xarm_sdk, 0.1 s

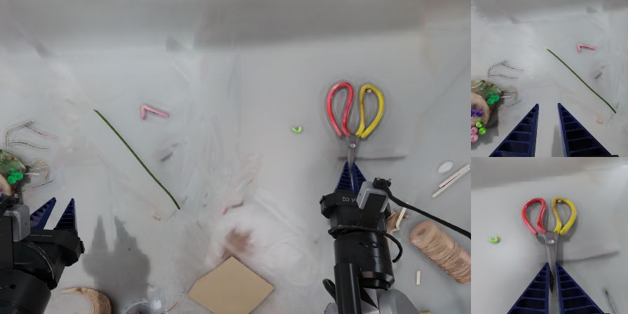R 473 -248 30, 77 -9 -64, -12 -99 0, 12. L 430 265 142, 57 -4 -82, -7 -100 0, 29. Camera 571 -5 762, -11 -2 -99, 0 -100 2
right.set_servo_cartesian([473.5, -247.9, 30.0, -179.8, -50.4, -6.9])
right.set_gripper_position(98)
left.set_servo_cartesian([430.0, 264.7, 141.6, -179.9, -34.9, -4.1])
left.set_gripper_position(236)

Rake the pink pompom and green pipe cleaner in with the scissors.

right.set_servo_cartesian([429.5, -241.5, 27.8, -179.6, -50.2, -6.9])
right.set_gripper_position(0)
left.set_servo_cartesian([430.1, 264.7, 141.6, -179.9, -34.9, -4.0])
left.set_gripper_position(247)
